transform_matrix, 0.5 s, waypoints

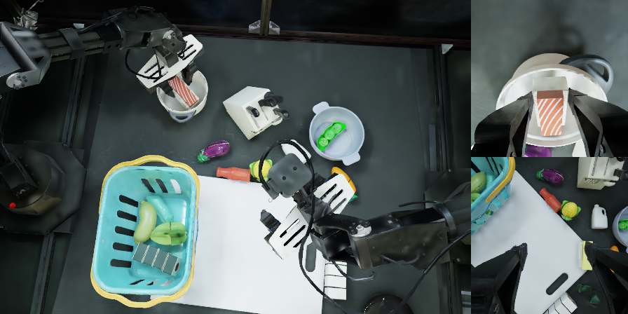R -36 -46 240, 42 41 -81, 71 -71 0, 63. L 252 184 43, -4 -2 -100, 72 -69 -1, 36. Camera -187 23 980, 29 2 -96, 7 -100 0
right matrix: 0.573 0.705 0.417 -0.036 0.574 -0.709 0.409 -0.046 0.585 0.005 -0.811 0.240; gripper: 0.063
left matrix: 0.694 0.719 -0.037 0.252 0.719 -0.695 -0.022 0.184 -0.041 -0.011 -0.999 0.043; gripper: 0.036

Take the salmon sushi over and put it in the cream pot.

right matrix: 0.573 0.706 0.417 -0.036 0.575 -0.708 0.410 -0.045 0.585 0.005 -0.811 0.240
left matrix: 0.700 0.713 -0.032 0.250 0.713 -0.701 -0.015 0.180 -0.033 -0.012 -0.999 0.031; gripper: 0.025
